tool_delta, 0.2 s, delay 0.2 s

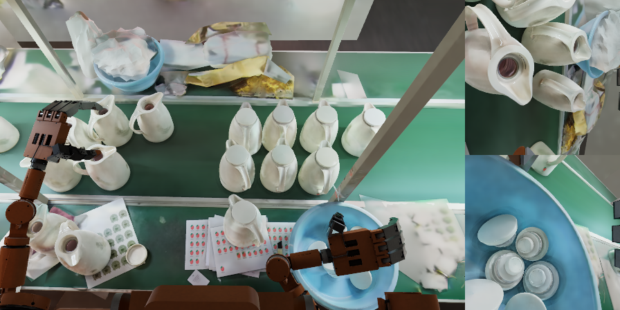R 393 1071 292, 1 83 55, -78 -34 52, 114, tips -129 -30 147, -227 -163 111, -204 -195 108, -176 -221 95. L -514 961 565, 41 91 6, -47 16 87, 121, tips -131 38 143, -216 178 107, -191 208 105, -162 233 93. Camera 1271, -1 88 47, 100 2 0

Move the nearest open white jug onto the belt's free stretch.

R500500500m500500500r500500500 L561509544493538501500t500500500i501500501m500500500r500500500
